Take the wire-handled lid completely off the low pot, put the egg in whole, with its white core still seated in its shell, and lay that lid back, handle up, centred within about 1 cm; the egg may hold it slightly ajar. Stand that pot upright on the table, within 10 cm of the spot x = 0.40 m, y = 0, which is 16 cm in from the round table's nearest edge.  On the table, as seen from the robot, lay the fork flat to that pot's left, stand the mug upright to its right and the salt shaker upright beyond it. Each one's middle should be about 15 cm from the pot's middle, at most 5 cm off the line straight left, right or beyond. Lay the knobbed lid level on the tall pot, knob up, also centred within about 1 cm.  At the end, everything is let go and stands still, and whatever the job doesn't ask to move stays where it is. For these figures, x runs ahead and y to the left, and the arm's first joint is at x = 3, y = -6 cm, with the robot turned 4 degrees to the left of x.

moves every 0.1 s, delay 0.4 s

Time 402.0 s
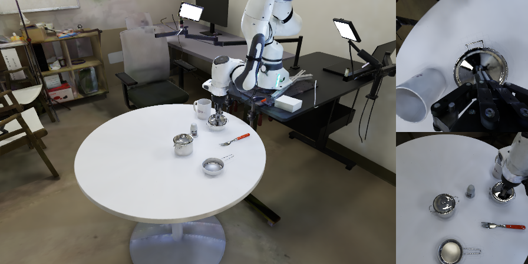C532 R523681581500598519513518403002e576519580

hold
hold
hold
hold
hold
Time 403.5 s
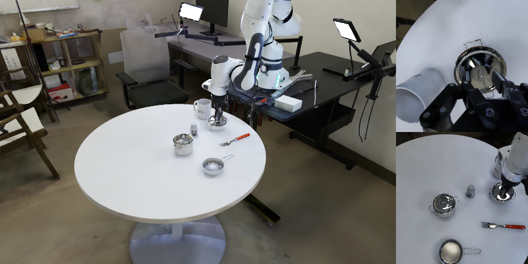C532 R522681580500599517513517402053e575519581

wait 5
R500496500
R500492500
R500480499495500500500
R500469500490500500500
R501453500487501500500
R502441500484501500500
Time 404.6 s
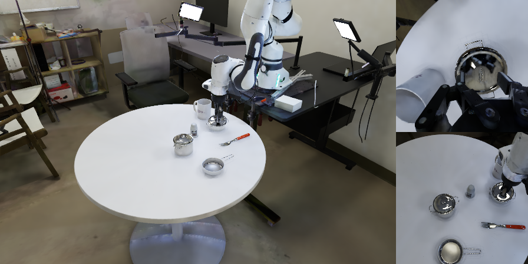C532 R523680581500599517513516402060e575517583

R504433499488501499500
R506430499491500499500
R511443498495500498500
R517458496497501497500
R518477497499502496500
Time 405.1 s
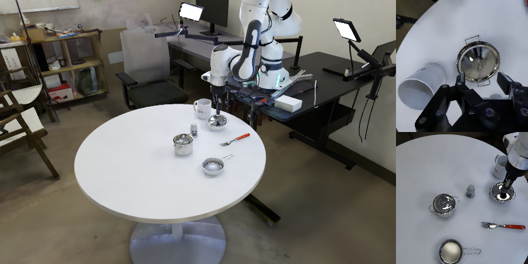C532 R520667581498600504512504401060e576507595

R513490499501502497500
R508497500502502498500
R503500501503502499500
R501500501503502499500
R500500501503502499500
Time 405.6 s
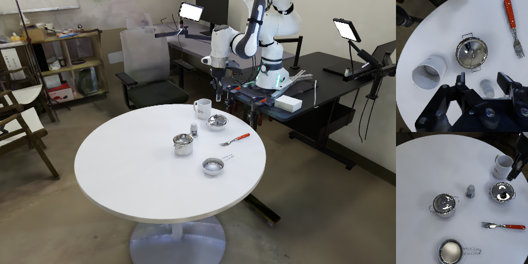C532 R522651580499600498513498401060e582496614

hold
R498500500
R497499499
R497500499
R497500499
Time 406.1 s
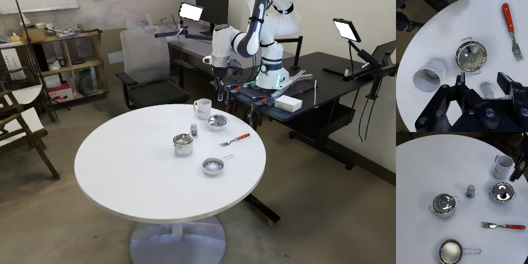C532 R523651581500600499513499401060e582495616

R498501500
hold
R499502501
R499501501
hold
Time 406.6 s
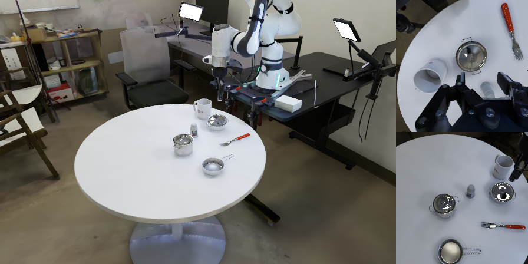C532 R523650580500600500512500401060e583495616

hold
hold
hold
hold
hold
hold
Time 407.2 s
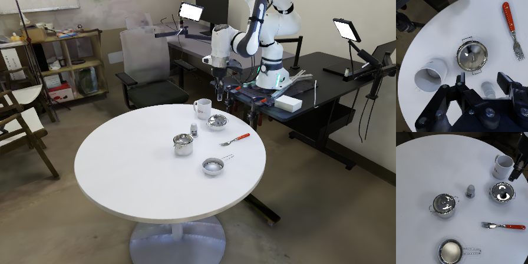C532 R522651580500600500512500401060e583495615

hold
hold
hold
hold
hold
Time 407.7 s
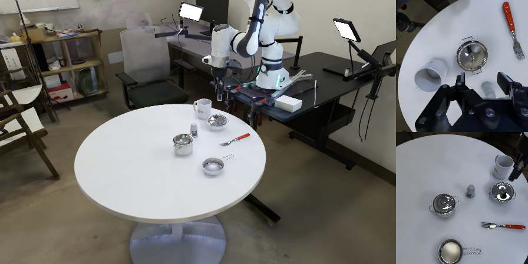C532 R522651580500600500512500401060e583495615

hold
hold
hold
hold
hold
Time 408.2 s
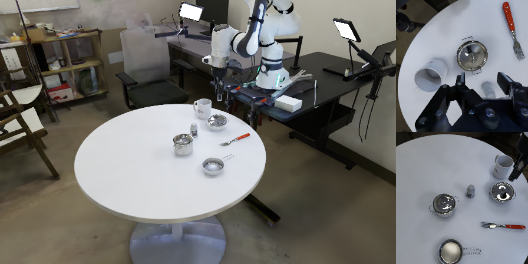C532 R522651580500600500512500401060e583495615

done
